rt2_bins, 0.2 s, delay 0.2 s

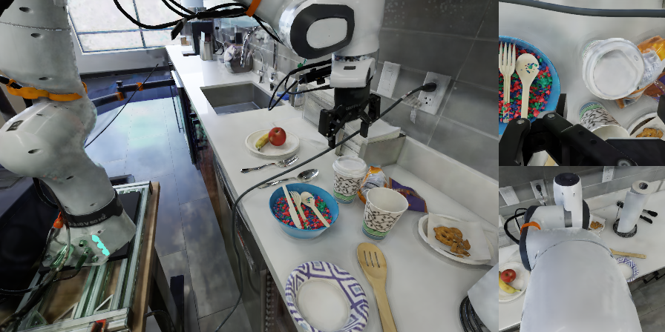R 647 -64 203, 15 1 -99, 98 9 15, 88. Camera 292 -538 506, 17 81 -56, 97 -22 -3

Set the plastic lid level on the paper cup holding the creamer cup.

0 128 128 128 128 128 128 0
